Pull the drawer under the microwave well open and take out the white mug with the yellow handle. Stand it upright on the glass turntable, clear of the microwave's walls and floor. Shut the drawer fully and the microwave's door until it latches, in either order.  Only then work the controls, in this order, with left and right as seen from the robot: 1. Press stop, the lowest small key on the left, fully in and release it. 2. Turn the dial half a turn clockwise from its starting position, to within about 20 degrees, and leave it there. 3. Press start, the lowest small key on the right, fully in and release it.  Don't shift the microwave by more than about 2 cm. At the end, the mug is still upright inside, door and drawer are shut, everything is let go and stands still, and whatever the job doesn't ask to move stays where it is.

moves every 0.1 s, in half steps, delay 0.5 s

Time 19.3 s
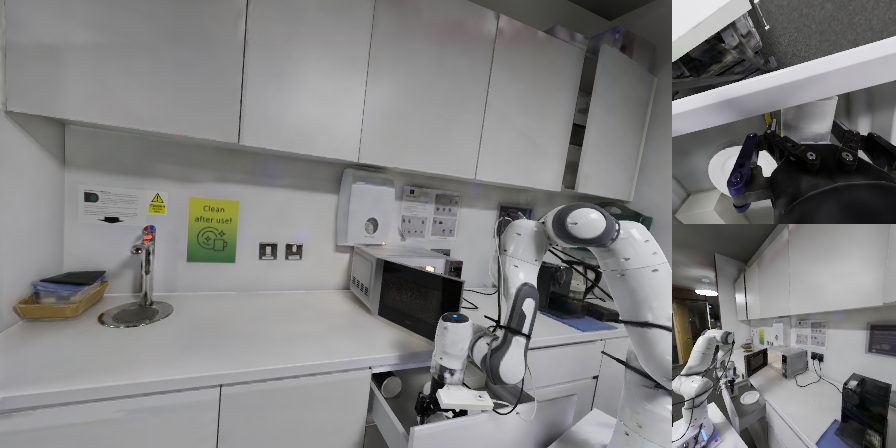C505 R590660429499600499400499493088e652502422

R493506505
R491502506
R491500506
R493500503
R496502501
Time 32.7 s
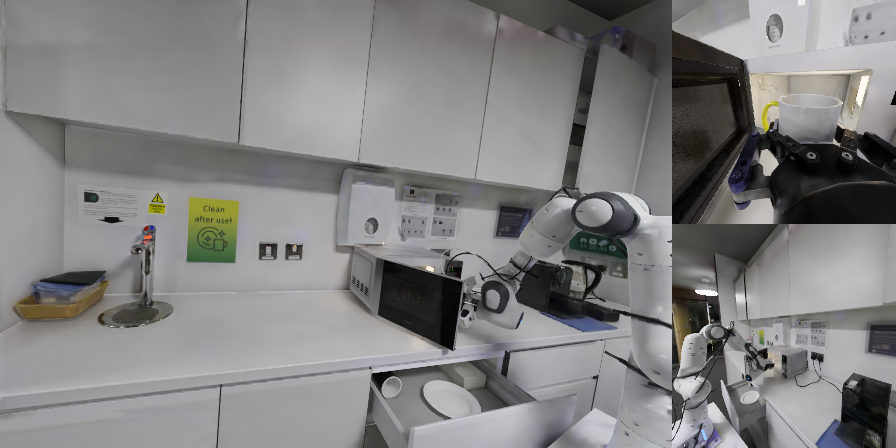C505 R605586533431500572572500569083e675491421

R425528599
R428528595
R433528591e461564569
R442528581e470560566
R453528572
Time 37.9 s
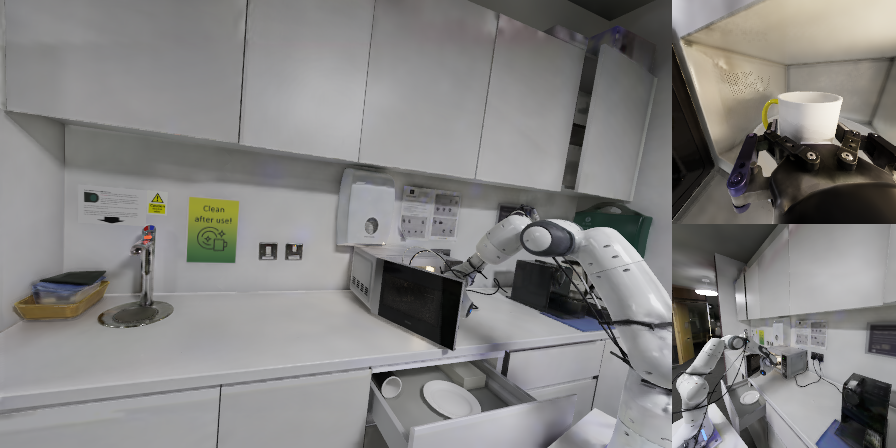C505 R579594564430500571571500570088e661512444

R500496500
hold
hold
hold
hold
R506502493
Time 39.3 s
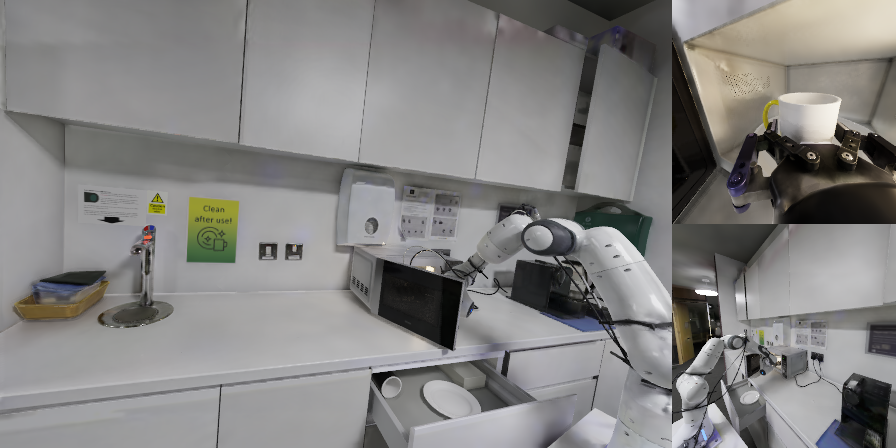C505 R580594563430500571571501570088e662510443

R597474382507496491500
R573458381505490481489
R554444386505484474489
R535434394504480466481
R527428399503478460490
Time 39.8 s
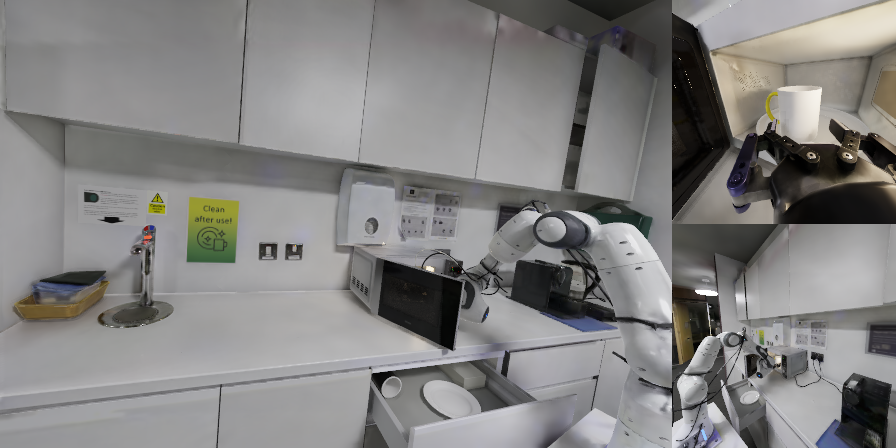C505 R592596553430502572572503570088e667504438

R520426404503476458481
R513428402500476457490
R509430402498476458481
R506432401496476458490
R506436405497476460482
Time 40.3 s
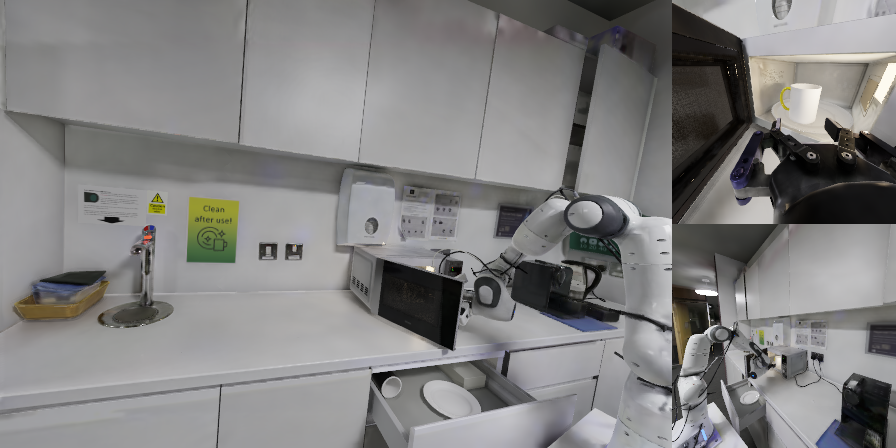C505 R602591535425512565565494576072e677492424

R504438408498476462491
R504442412497476465483
R503444415497478465491
R504446417497478465485
R504446419498480467493
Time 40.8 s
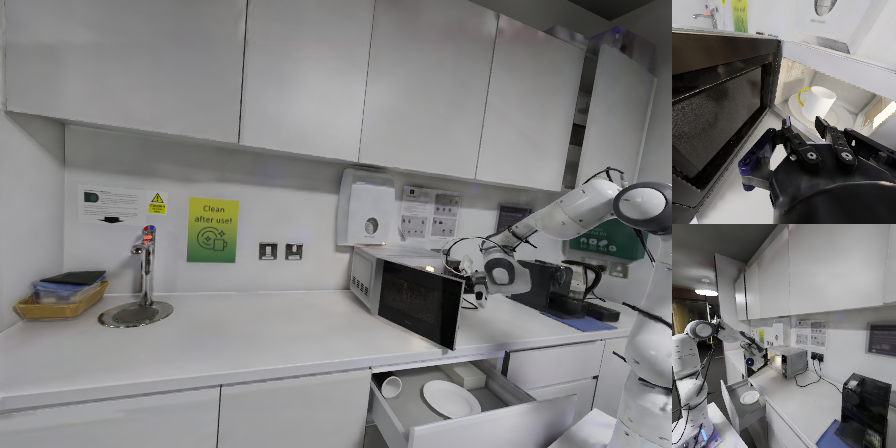C505 R604579519423535553548479585047e686485405

R504446419496480467488
R505446421496480467494
R506442418496478467490
R510440416495476465495
R514436415493474462490
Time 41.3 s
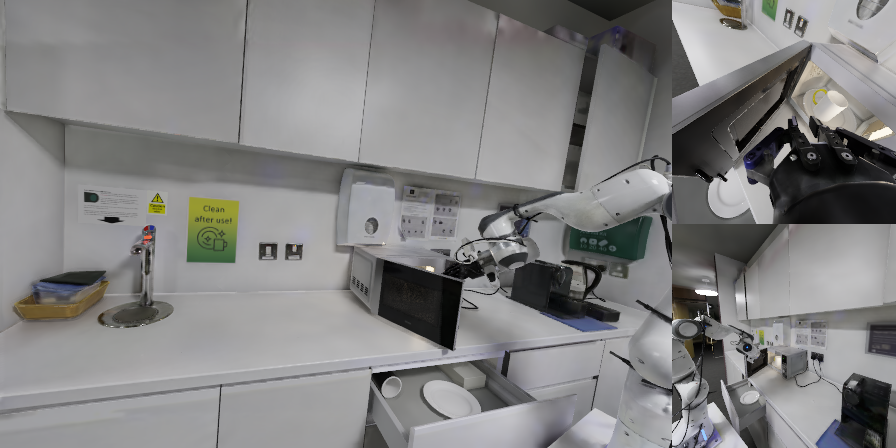C505 R605569506427555540528470591025e694484389

R514432415495474459494
R500432414494476457491
R487438413494478457500
R462458405491482456500
R443478400489486457500
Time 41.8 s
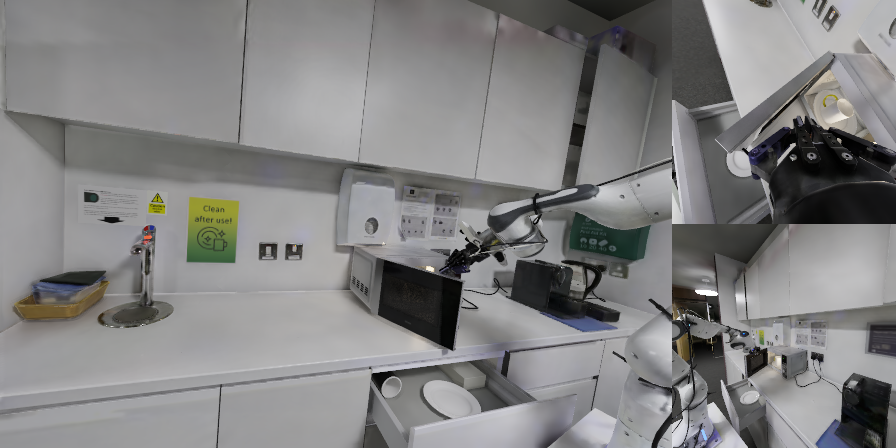C505 R604557493436571531508466594010e699486374

R438508413495490459500
R440530429499492460500
R460556460504494466500
R478570483509494473500
R491574506509494479500
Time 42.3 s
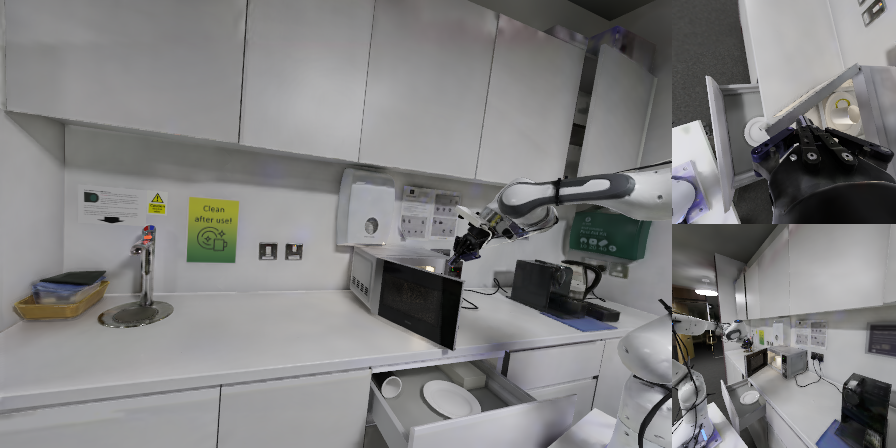C505 R602546475453585522486468594001e699490362

R498576516509494486500
R500564517507494491500
R500550515506496493500
R498530512502496495500
R497516510
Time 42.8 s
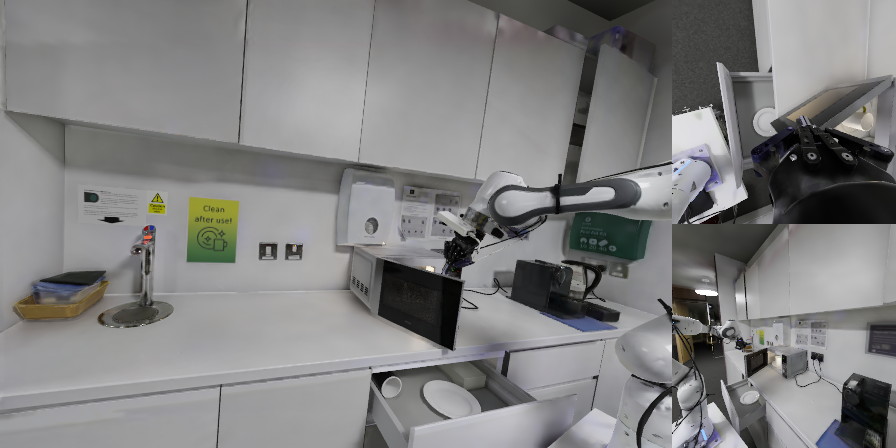C505 R594552463471592525475468591001e694490360

R496508506
R496506506
R496506506
R496506506
R495504504
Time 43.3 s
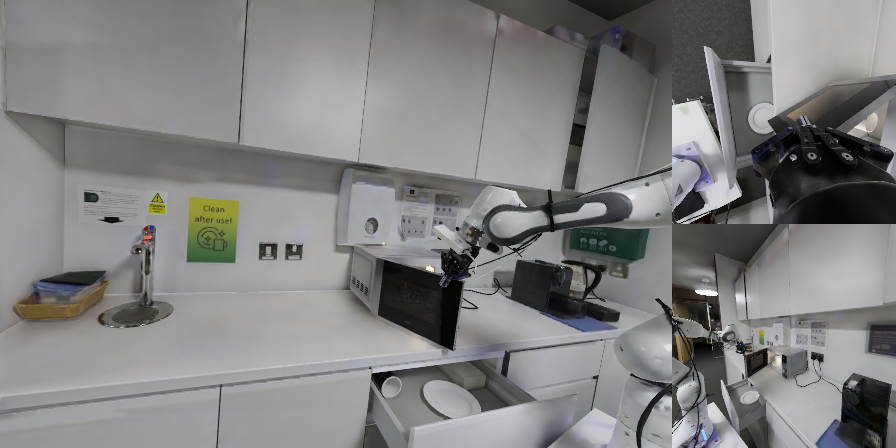C505 R594561465475592529472465589001e692490360

R495500504
R494496502
R494494502
R496496500
hold
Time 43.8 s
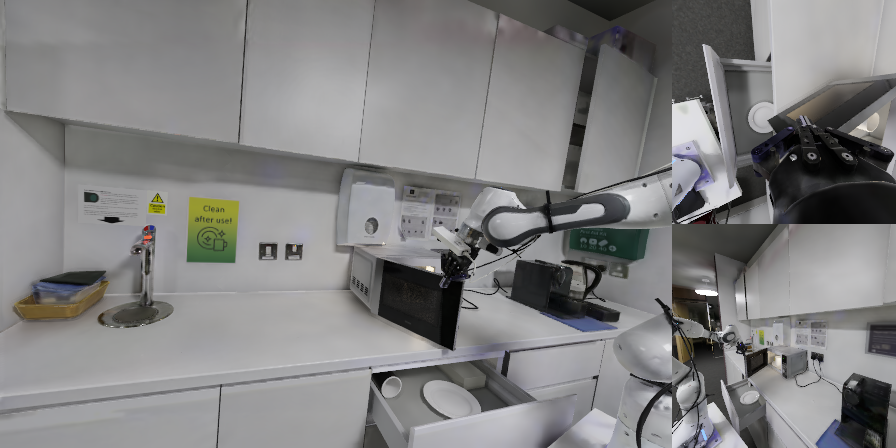C505 R594562465476593529472465590001e691490360

hold
hold
hold
hold
hold
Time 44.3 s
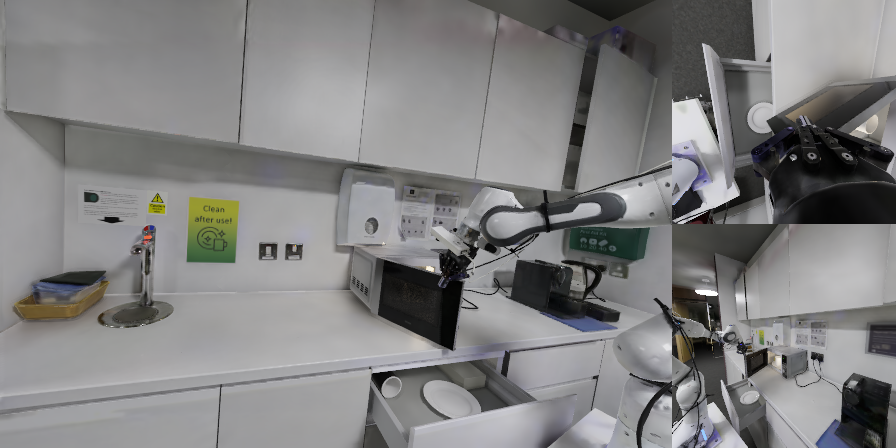C505 R593562466476593528471465589001e690490361

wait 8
R510498509
R521498520
R529498529
R536498535
R559500556
R578502572
R592506592
R600508605
R593508616
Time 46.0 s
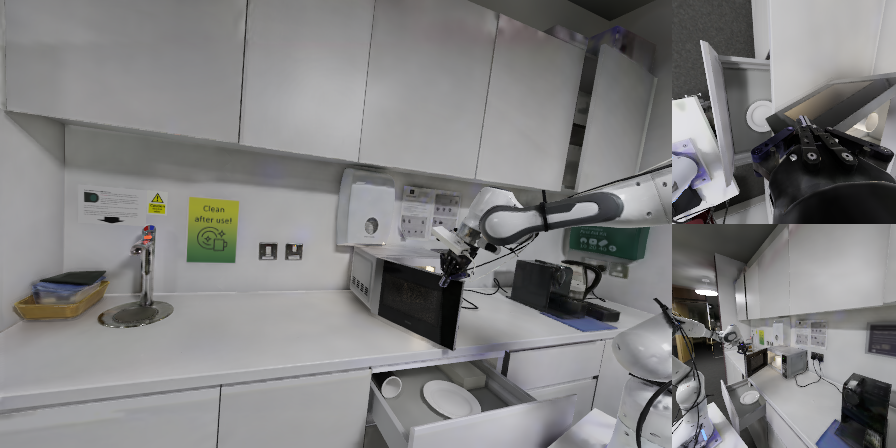C505 R596562468476593528471465589001e690490362

R585510621
R569506630
R555504639
R542504649
R534506656
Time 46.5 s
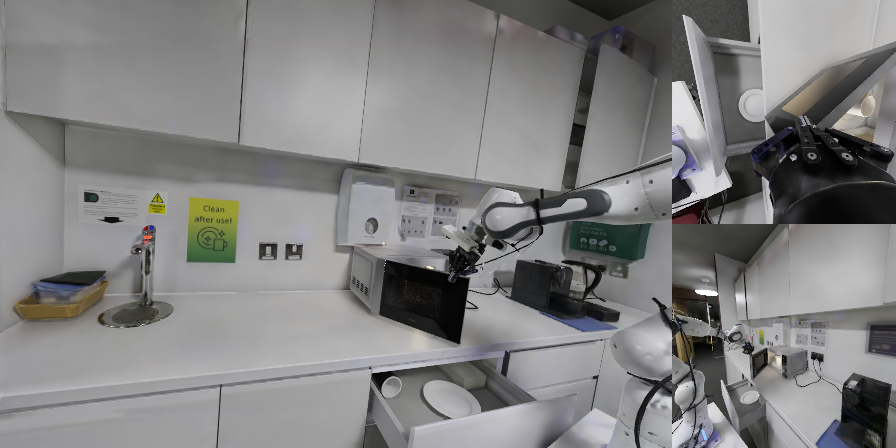C505 R610561483476593528471466589001e689488365

R521506662
R513508665
R502508652
R495508640
R487508619
